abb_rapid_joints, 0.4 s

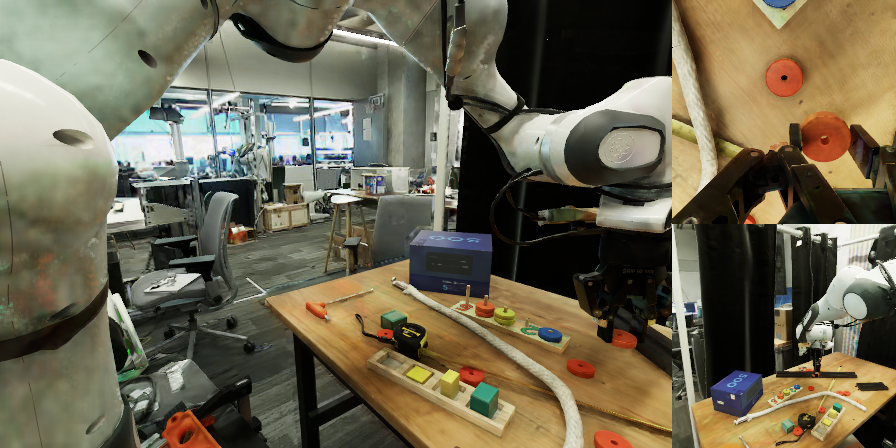R joints 10 41 -35 -98 31 131 96, 632 -239 86, 4 1 -100, 70 -71 2, 36. Camera 34 -300 355, 64 74 -21, 75 -66 -3
MoveAbsJ [9.7,41.3,-35.4,-98.2,30.7,130.8,95.7], vmax, fine, tool0;
g_MoveTo 35.5;

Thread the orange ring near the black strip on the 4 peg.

MoveAbsJ [17.1,39.1,-35.8,-99.8,27.2,129.0,97.6], vmax, fine, tool0;
g_MoveTo 0.0;
